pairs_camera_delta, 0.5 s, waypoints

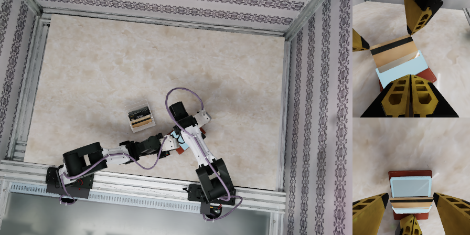R 65 50 1416, 18 6 98, 64 76 -16, 84. L -2 112 1436, 81 -10 58, 24 96 -17, 0. Camera 1451, 0 -18 -98

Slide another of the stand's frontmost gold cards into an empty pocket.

R: position x=-9 y=+8 z=+5 rotation rx=-0.4 ry=-0.8 rz=-1.4 grip=-6 | L: position x=-6 y=+5 z=+15 rotation rx=-1.1 ry=-3.2 rz=+0.6
